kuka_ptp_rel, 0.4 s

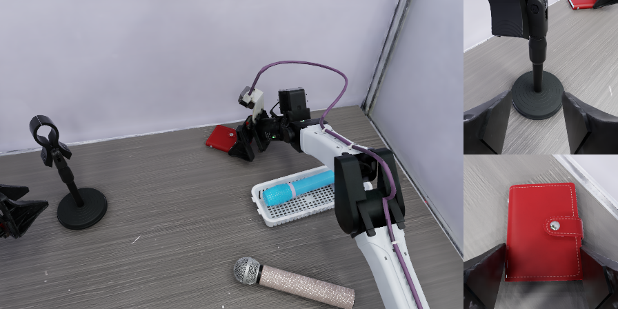R joints 2 161 134 -9 -45 -26, 657 -162 19, 54 74 -40, 80 -60 -2, 75. L joints 16 110 54 45 61 10, 472 293 141, 70 -70 -10, -71 -71 1, 56. Camera -41 5 741, 67 -14 -73, -20 -98 1

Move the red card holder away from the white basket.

R: PTP_REL {A1 1.22, A2 -5.97, A3 -6.41, A4 0.38, A5 -0.31, A6 -0.32}
R: GRIP(70.7)
L: PTP_REL {A1 -1.07, A2 -2.82, A3 -1.04, A4 -13.13, A5 1.02, A6 11.01}
L: GRIP(63.0)
